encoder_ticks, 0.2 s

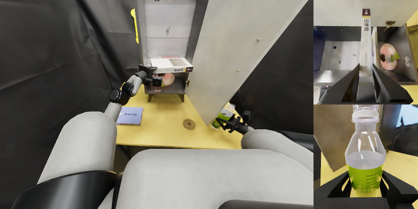R joints 23 98 -22 -105 80 -61 -47, 407 -335 149, 70 71 0, 71 -70 0, 58. L joints 3 33 1 -142 -45 -12 -34, 552 70 386, 77 -63 -1, -1 1 -100, 30. Torso joints 621. Base. Camera 63 61 597, 71 1 -70, 0 -100 -1
2305,3162,1801,858,2960,1354,1514,58,2081,2419,2063,432,1534,1911,1656,30,621,0,0,2048

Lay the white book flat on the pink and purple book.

2297,3144,1820,852,2930,1391,1548,56,2039,2379,1993,470,1454,1969,1658,0,621,0,0,2048
